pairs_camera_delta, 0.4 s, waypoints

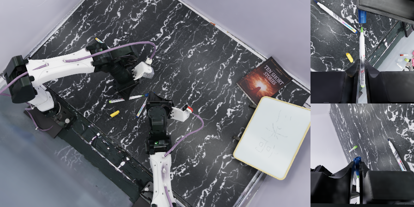R -7 -31 981, 10 -73 68, 11 68 72, 12. L -106 -28 977, 44 58 69, 16 70 -70, 9. Camera 1101, 0 -17 -99

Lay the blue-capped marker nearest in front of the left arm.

R: position x=-10 y=+2 z=+0 rotation rx=+0.2 ry=-0.3 rz=-0.2 grip=-12 | L: position x=+0 y=+0 z=+0 rotation rx=+0.0 ry=+0.2 rz=+0.3 grip=-9
